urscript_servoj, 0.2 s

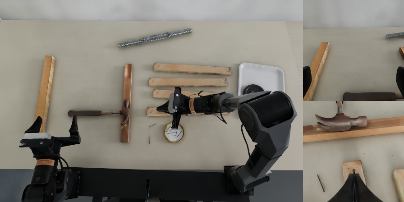R joints 21 112 -37 -76 -51 24, 258 -37 56, 11 82 -56, 99 -15 -3, 0. L joints 1 0 0 -1 18 2, 181 305 190, 96 3 -27, 2 -100 -5, 106. Camera 1 4 851, 34 -1 -94, -2 -100 0
servoj([0.3612, 1.9492, -0.6378, -1.3181, -0.8889, 0.4225]) # right
rq_move(254) # right
servoj([0.0174, -0.0070, 0.0054, -0.0249, 0.3203, 0.0428]) # left
rq_move(1) # left

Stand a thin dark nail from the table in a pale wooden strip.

servoj([0.4018, 1.9707, -0.6689, -1.2845, -0.8636, 0.4241]) # right
rq_move(255) # right
